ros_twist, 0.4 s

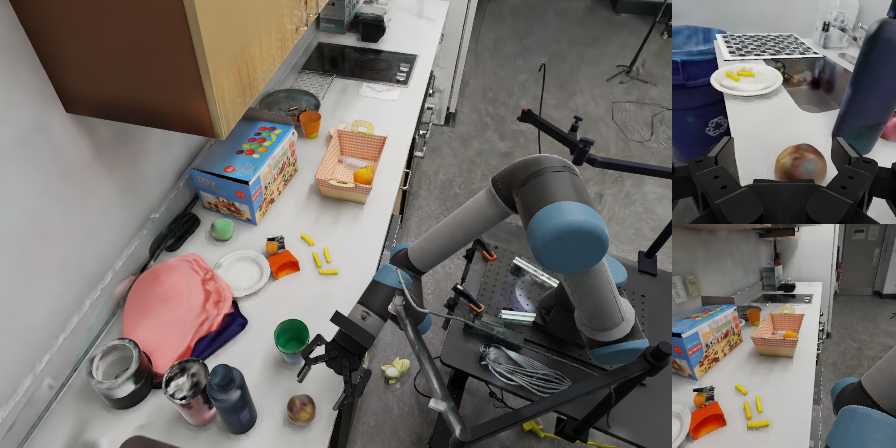R 379 618 293, 4 92 -39, 100 -2 6, 85. Camera 141 890 1188, 39 -55 -73, -81 -58 0

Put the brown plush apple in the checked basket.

twist: {linear: {x: -0.006, y: -0.033, z: -0.013}, angular: {x: 0.07, y: 0.02, z: -0.23}}
gripper: {position: 0.085}
